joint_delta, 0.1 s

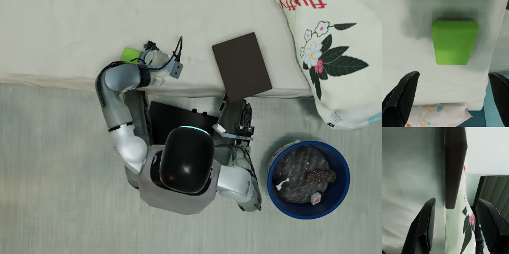R joints -2 -28 30 20 -60 11 -52, 211 -164 464, 99 11 -3, 3 0 100, 45. L joints -102 55 -105 -8 -15 63 -54, 271 207 529, 3 40 -92, -100 7 0, 77. Camera 145 3 1895, -3 0 -100, 25 -97 -1

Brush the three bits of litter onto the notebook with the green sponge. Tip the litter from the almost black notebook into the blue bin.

R525490503491494502481501 L496506498490497498491501
